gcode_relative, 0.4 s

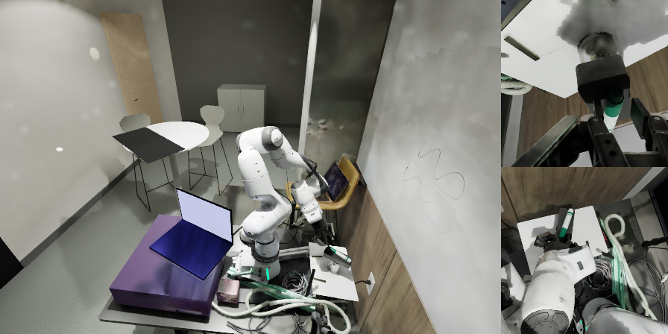R 302 65 183, 52 -31 -79, 62 78 10, 33. Camera 26 -770 1091, -11 85 -51, 99 13 0

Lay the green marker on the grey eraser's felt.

G91 G1 X-14.0 Y6.3 Z9.4 A-0.2 B-3.1 C0.0 S31.4
